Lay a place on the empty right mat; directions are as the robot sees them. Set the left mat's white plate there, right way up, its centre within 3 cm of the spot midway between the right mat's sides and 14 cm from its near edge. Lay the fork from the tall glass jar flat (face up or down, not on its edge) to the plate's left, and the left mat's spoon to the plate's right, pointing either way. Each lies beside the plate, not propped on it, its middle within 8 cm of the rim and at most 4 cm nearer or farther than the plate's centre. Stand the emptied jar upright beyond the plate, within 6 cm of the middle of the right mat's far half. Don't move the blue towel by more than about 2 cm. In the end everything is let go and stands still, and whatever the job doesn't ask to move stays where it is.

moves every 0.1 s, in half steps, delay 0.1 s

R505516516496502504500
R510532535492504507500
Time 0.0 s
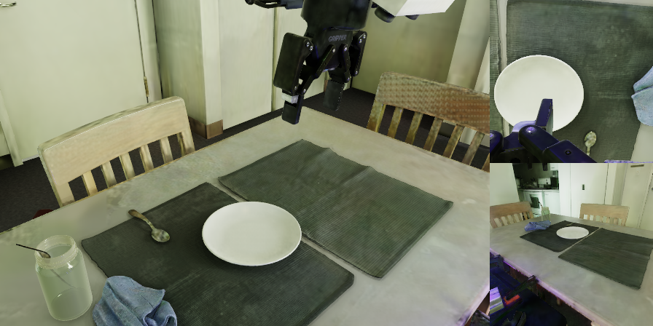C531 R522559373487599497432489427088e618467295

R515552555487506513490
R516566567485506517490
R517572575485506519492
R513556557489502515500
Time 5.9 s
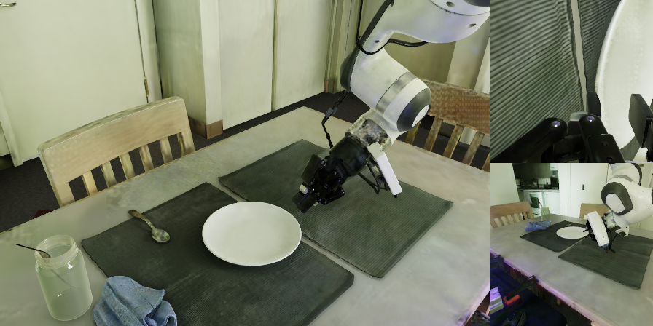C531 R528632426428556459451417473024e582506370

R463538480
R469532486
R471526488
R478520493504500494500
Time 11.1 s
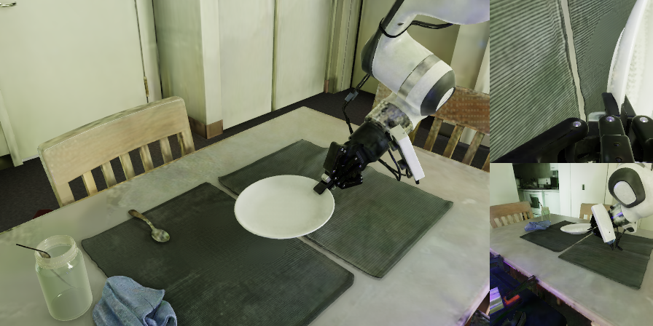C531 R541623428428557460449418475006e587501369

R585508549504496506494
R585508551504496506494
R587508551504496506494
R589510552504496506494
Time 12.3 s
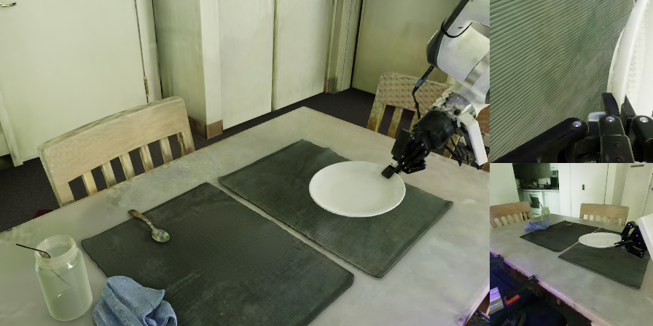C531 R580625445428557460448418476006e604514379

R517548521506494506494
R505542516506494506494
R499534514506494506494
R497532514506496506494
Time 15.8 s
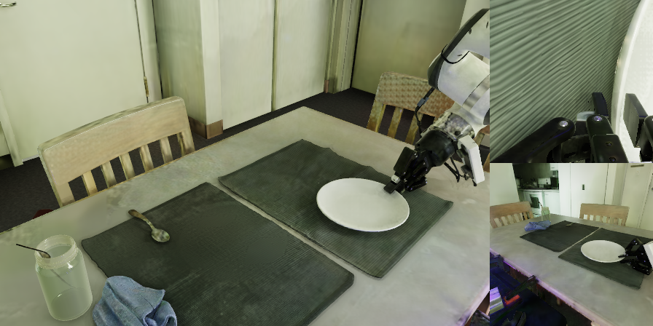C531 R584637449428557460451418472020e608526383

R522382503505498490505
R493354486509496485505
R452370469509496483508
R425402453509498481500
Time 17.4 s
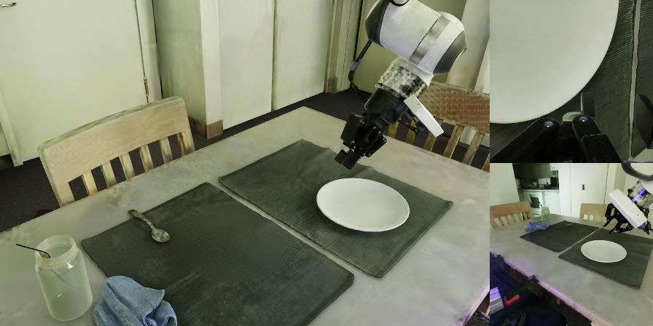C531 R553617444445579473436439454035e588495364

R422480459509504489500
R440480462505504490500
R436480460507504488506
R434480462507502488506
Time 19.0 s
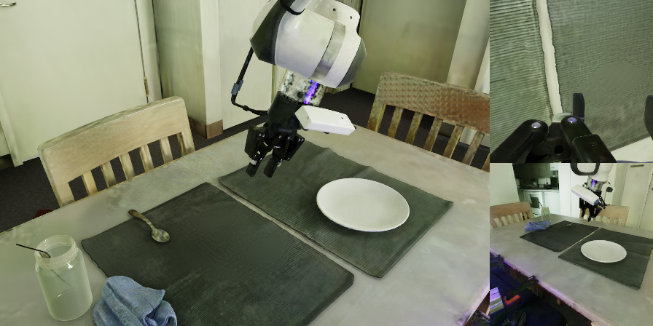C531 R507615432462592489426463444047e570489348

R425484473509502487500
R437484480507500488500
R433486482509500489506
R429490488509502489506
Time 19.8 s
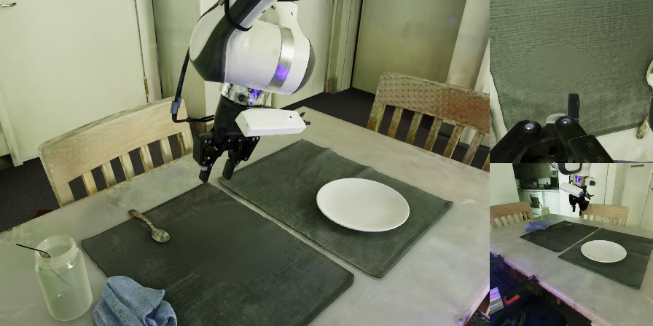C531 R486613423470595497424475440054e562490341

R418506497513502485500
R434506500511502487500
R430512498511504487506
R434514500511504487506
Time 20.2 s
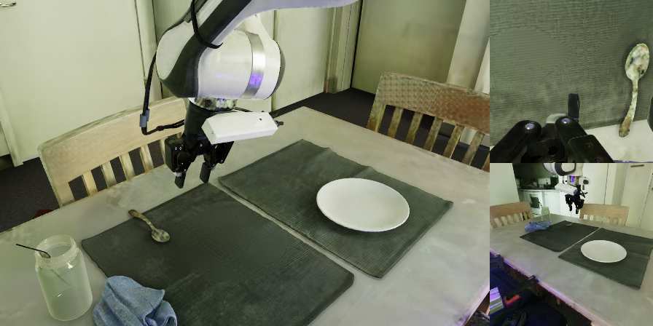C531 R475613420475597502423482438054e556494339

R434516502511504487505
R438514502511502487500
R456512505509502489500
R466512506507502490500
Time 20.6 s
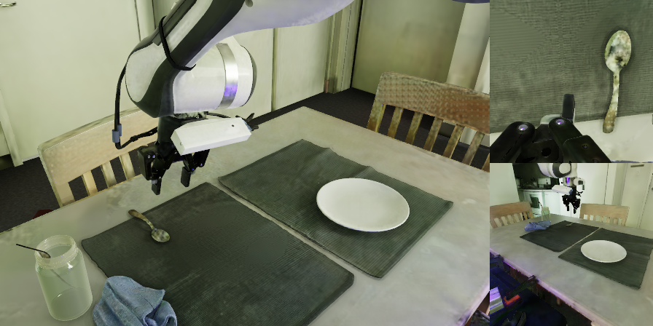C531 R465615418479598506423488438060e550498337

R473510508505502490500
R477508509505504490500
R482506507503504490500
R484506503503502490500
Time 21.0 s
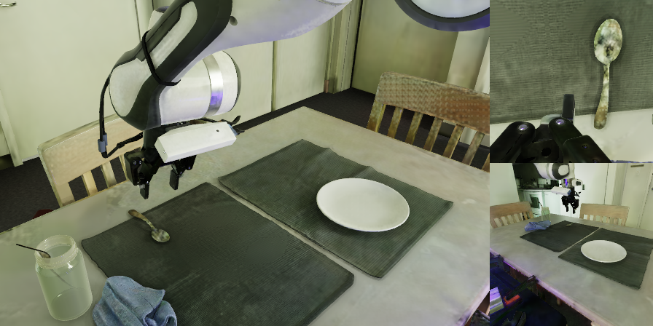C531 R460617418481598509423491437060e547501336

R486506501501502490500
R488506499501502490500
R488504499501504490500
R494502502501504490500
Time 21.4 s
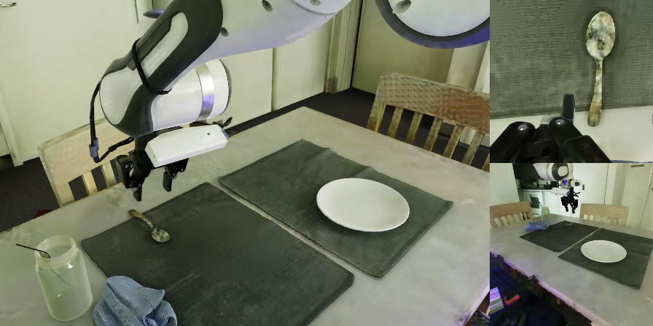C531 R457618418482598511423492437060e545504335

R500502502501502490500
R504500502498502492500
R508500502498502492500
R508498502498504492500
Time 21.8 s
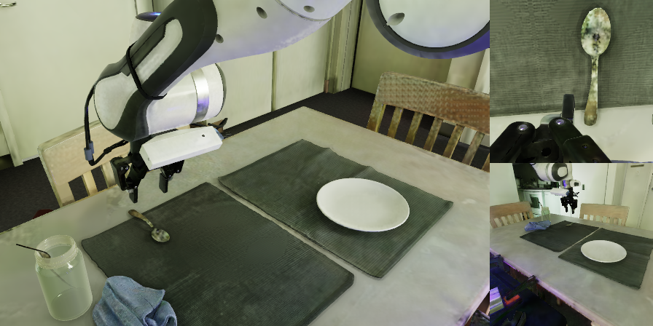C531 R455618418482598512423494437060e544505335

R508498502498504492500
R506498502498502494500
hold
hold
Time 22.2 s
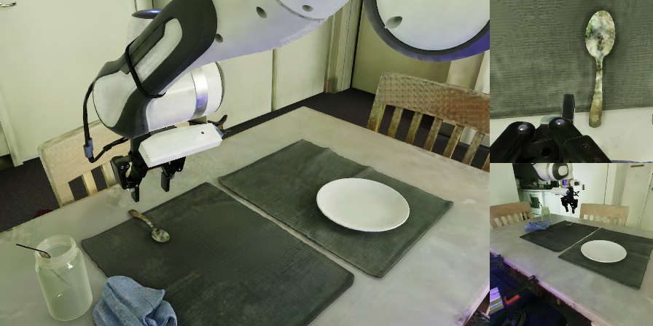C531 R456618418485598511422495438060e544506335

hold
hold
hold
hold
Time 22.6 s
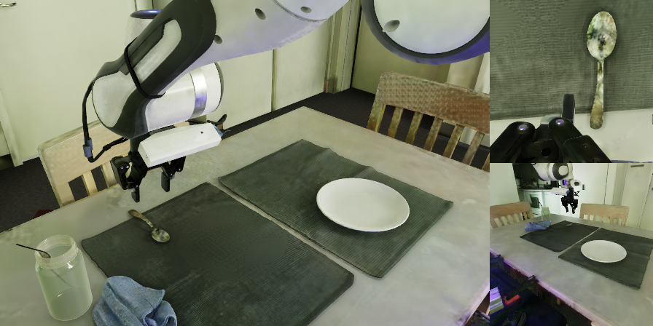C531 R456618418486598511422496438060e543506335

hold
R489522509500498500500
R479546521502494500500
R472572528502492500489
R470592534502492500489
R472582532500492502491
R474578526500492504495
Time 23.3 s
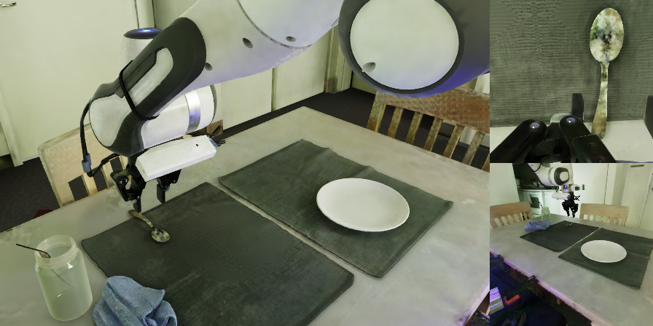C531 R454627420488599512423498437049e540513337

R477574521500494506495
R481558517500494506500
R483544513500494508500
R483528513502496508500
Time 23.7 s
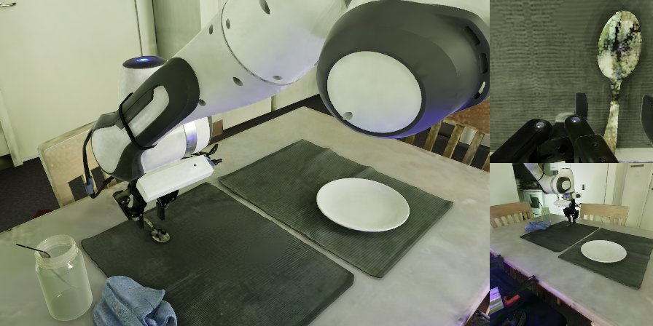C531 R453638422490599511423499436043e538522340

R483516511501496510500
R485508509501496510480
R487504509499496510480
R488502507500496508483
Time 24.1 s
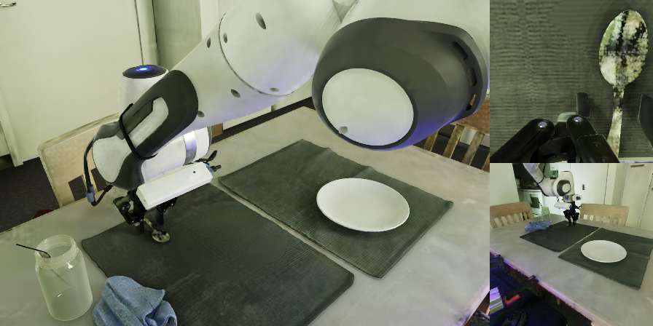C531 R453641422490599512423500436036e537525341

R490502507500496508493
R490502507500496508500
R492502507500496508500
R492502507500496506500
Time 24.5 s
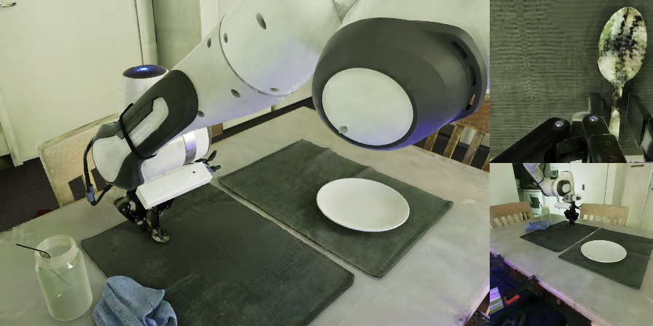C531 R452641422489599512424499436024e537525341

R496502506
R496500502
R496500498
R496500496
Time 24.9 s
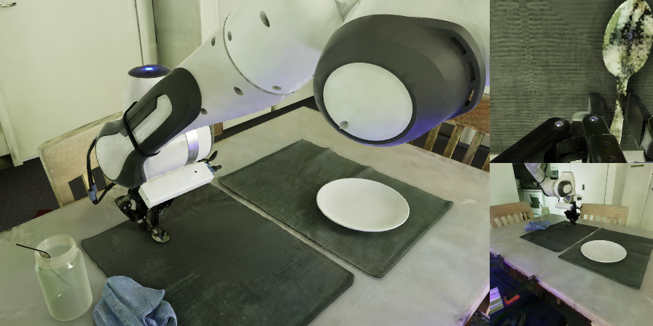C531 R451641423486598512425497434024e538525343

R498502496500500502476
R500502498500500500476
R502502498500500500478
R502502498500500500488
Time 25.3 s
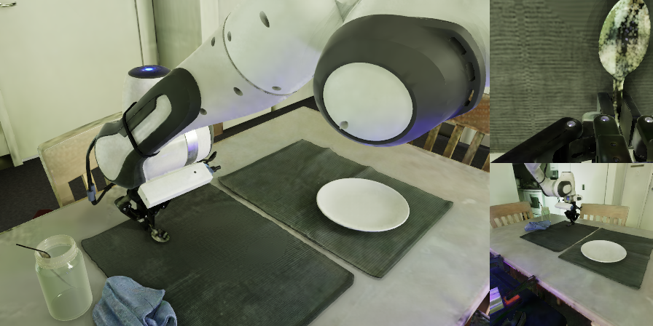C531 R451641423486598512425497434010e538525343

R502502498500500500492
R502502498500500500492
R504502498500500500492
R504500498
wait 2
R504500498
R504470498
R504440498
R504412498
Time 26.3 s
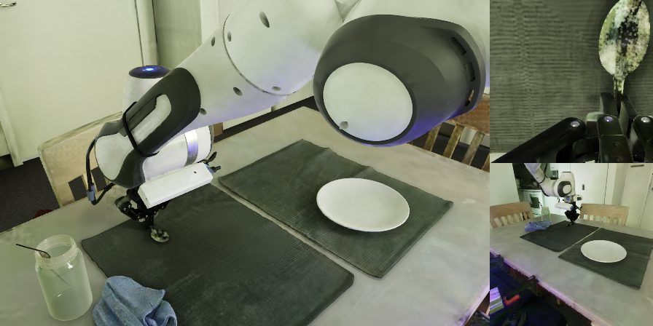C531 R451641423485598512425496434008e538525342

R506388496
R512406493
R519434487496500494492
R523464485496500492492
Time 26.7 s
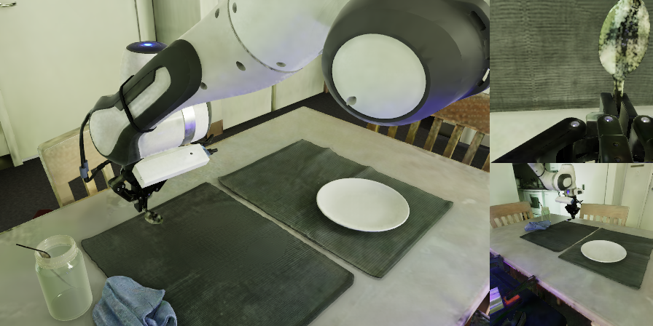C531 R448631425482598513425495434008e539520342

R525482485497500490492
R523486487497500490492
R521484489498500492492
R514480493498500494492
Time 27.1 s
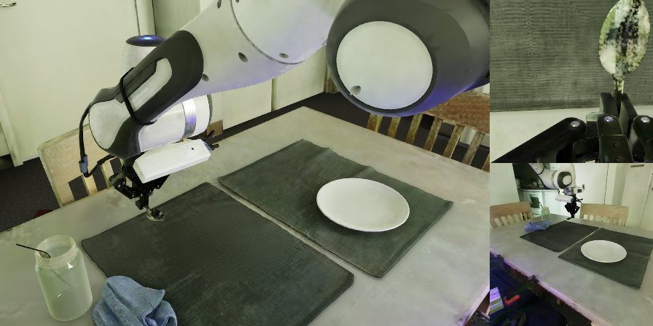C531 R450628424483598512425495434008e540518341

R510482495
R506488496
R502496498
hold
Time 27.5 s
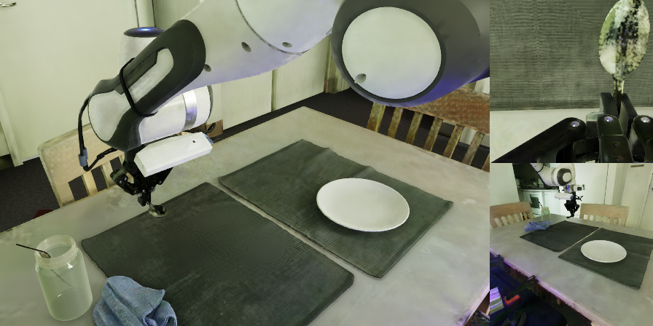C531 R451625423486598511425496434008e541516340

R498506500
R498506502
R496504502
R496502504
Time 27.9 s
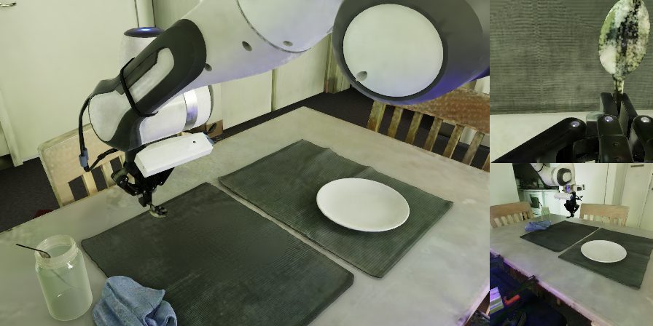C531 R452626423486598511425496434008e541515340

R496502504
R496502504
R496502504
R496502504
R496502504
R496502504
R496502504
R496502504
R496502504
R496502504
R515502509
R537500514
R567500520
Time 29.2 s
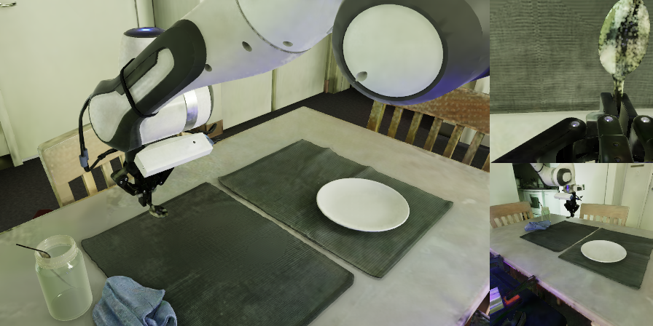C531 R452626423486598511424497435008e541515340

R593496524
R607490521
R590482507496494500492
R590478499496494502492
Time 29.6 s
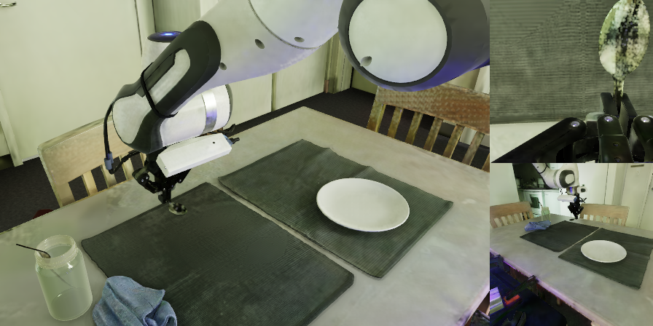C531 R462628429487598513423498436008e543513342

R590478495496494502492
R598480496496494504492
R585482493496494504492
R588480495494494504492
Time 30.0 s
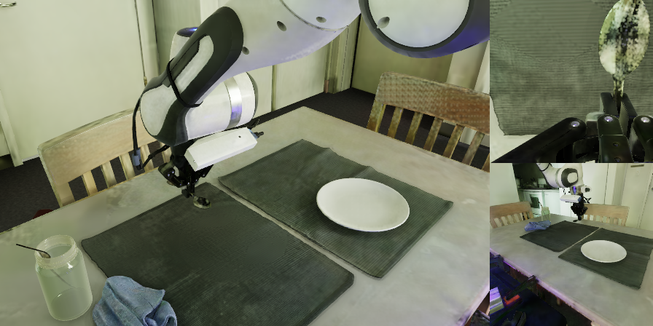C531 R474627433488598514423500436008e547507343

R590480495494494504492
R596480498494494506492
R579482493494494506492
R581482493494494508492
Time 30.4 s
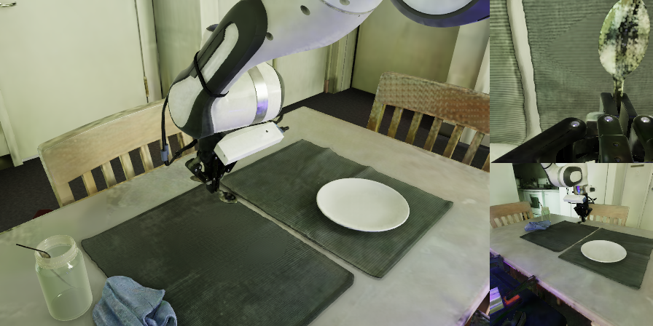C531 R486626436489598514423500436008e552502344

R581480493496494508492
R588480495496494508492
R575480493496494506492
R577480493496494506492
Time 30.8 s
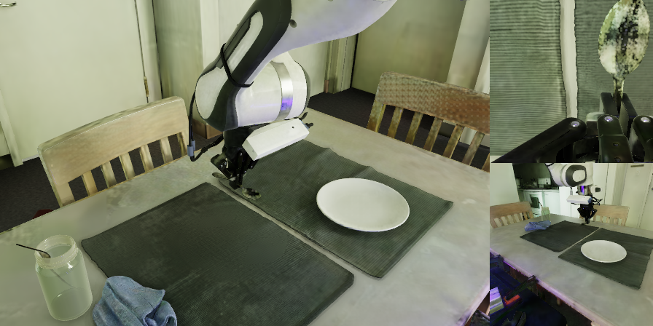C531 R498626439489598513424500435008e556499346

R578480495496494508492
R586480497496494508492
R572482494496494508492
R576480497498494508492
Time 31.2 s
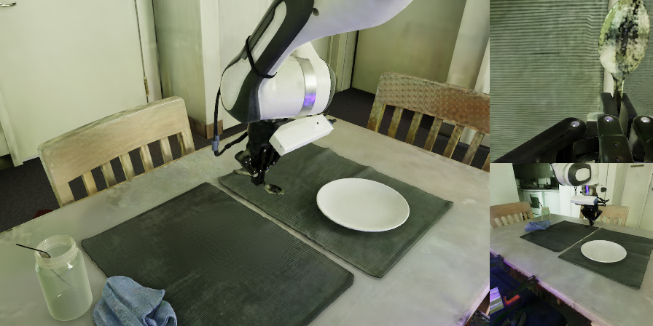C531 R510626442489599512424500435008e561496348

R578480497498494508492
R586480499498494508492
R570480496498494506492
R572480498498494506492
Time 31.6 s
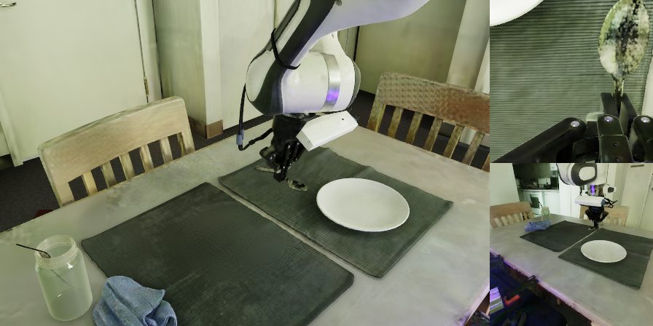C531 R521625445489599512424499435008e566493350

R572480498498494508492
R582480501500494508492
R568480498500494508492
R572480498500494508492
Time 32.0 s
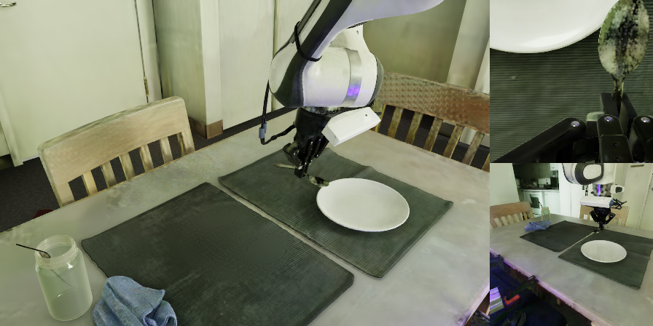C531 R534625448489599512425499434008e571491351

R572480500500494508492
R580480503500494508492
R566480500500496506492
R568480500500496506492
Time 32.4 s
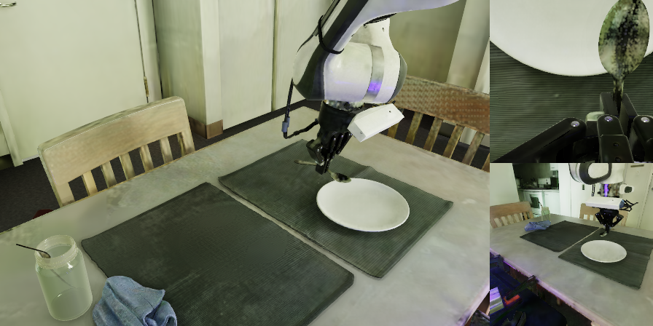C531 R546624451488599512425499434008e576490353

R570480500500494508492
R578480503498494508492
R566482498498494508492
R568480498498494508492
